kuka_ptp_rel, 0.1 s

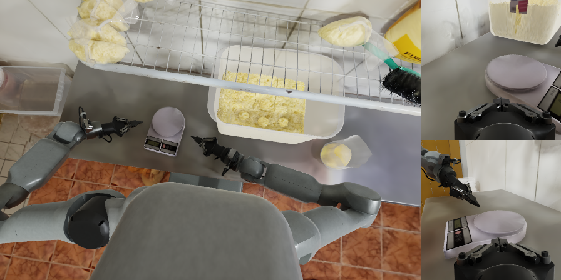R joints -27 30 -61 121 40 7 6, 306 79 66, 36 89 -29, 93 -38 -1, 0. L joints 120 -15 -56 -98 -46 -14 45, 343 328 49, 46 -74 -50, -85 -53 0, 0. Camera 124 -33 963, 20 3 -98, 15 -99 0

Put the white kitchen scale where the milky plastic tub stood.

R: PTP_REL {A1 0.39, A2 1.43, A3 0.24, A4 0.35, A5 1.13, A6 -3.70, A7 1.96}
L: PTP_REL {A1 0.07, A2 -0.05, A3 -0.05, A4 -0.03, A5 0.06, A6 0.04, A7 0.08}
